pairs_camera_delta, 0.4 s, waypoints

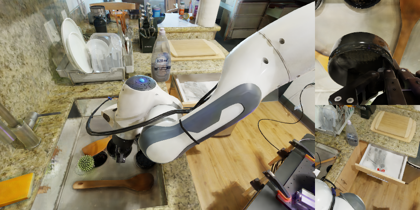R -147 192 570, -32 72 62, 12 68 -73, 6. Camera 504, 2 -73 -68

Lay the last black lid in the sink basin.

position x=-12 y=+60 z=+65 rotation rx=+2.3 ry=-0.4 rz=-0.1 grip=-6
